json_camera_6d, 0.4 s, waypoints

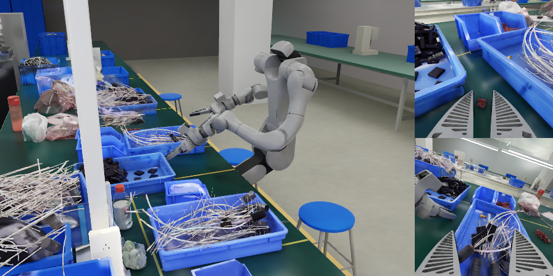R -66 -95 2156, -88 46 -14, -41 -58 70, 118. L -209 103 2006, -77 53 35, 19 -34 92, 38. Camera 821, 0 -94 -34
{"right": {"position": [-0.066, -0.095, 2.156], "rotation": [-0.247, -0.671, -0.699, -0.414, -0.579, 0.702], "gripper": 0.118}, "left": {"position": [-0.209, 0.103, 2.006], "rotation": [-0.604, -0.781, -0.158, 0.192, -0.336, 0.922], "gripper": 0.038}}

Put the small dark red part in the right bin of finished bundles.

{"right": {"position": [-0.066, -0.095, 2.156], "rotation": [-0.247, -0.671, -0.699, -0.414, -0.579, 0.702], "gripper": 0.118}, "left": {"position": [-0.209, 0.121, 2.008], "rotation": [-0.607, -0.777, -0.167, 0.184, -0.341, 0.922], "gripper": 0.033}}
